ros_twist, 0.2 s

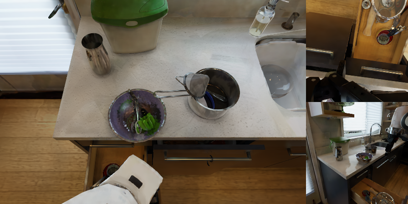R 391 36 168, 16 -2 -99, -12 99 -4, 87. Camera 377 -19 684, 46 -1 -89, -1 -100 0

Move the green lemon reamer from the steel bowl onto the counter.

twist: {linear: {x: 0.281, y: -0.021, z: -0.047}, angular: {x: 0.23, y: -0.28, z: 0.59}}
gripper: {position: 0.087}
